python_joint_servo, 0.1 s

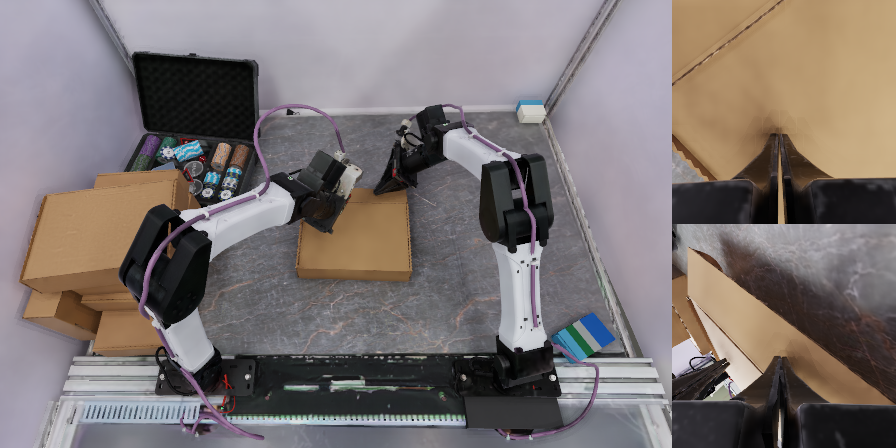R joints 13 136 106 -41 -45 26, 437 -66 60, 6 74 -67, -6 -66 -74, 0. L joints -38 104 72 -29 -2 -2, 328 55 78, 40 -28 -87, -58 -81 0, 0. Camera -110 12 852, 49 3 -87, 1 -100 -3
right.servo_j([0.226, 2.368, 1.847, -0.720, -0.781, 0.454])
right.gripper.move(0.000)
left.servo_j([-0.665, 1.808, 1.258, -0.498, -0.034, -0.029])
left.gripper.move(0.000)

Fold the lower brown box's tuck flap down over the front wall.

right.servo_j([0.210, 2.425, 1.927, -0.813, -0.856, 0.368])
left.servo_j([-0.668, 1.819, 1.245, -0.493, -0.040, -0.036])
